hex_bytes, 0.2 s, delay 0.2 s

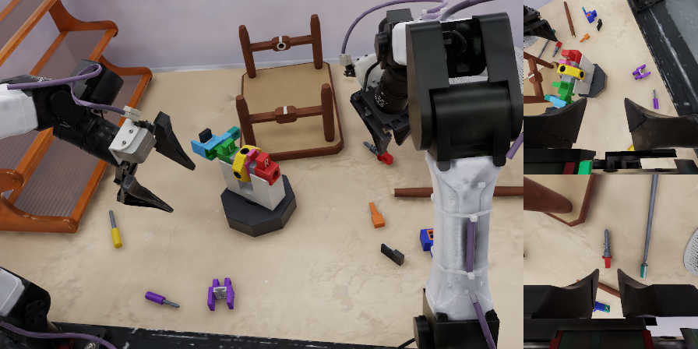R 136 646 651, -18 94 30, 88 1 48, 36. L -223 549 510, 80 55 -24, -42 23 -88, 77. Camera 701, -12 73 68, 99 16 0

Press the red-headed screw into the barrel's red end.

78C7E288980782D7F496980080080080080080020E
